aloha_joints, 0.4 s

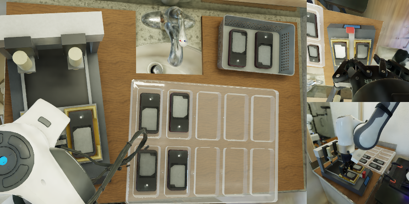R joints 17 11 22 -137 -7 148 31, 386 322 123, -1 2 -100, -20 98 2, 69. Camera 435 236 868, 8 -23 -97, 6 -97 23
[0.294, 0.198, 0.384, -2.397, -0.119, 2.578, 0.542, 0.79]

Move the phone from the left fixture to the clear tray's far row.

[0.307, 0.267, 0.348, -2.378, -0.193, 2.614, 0.598, 0.79]
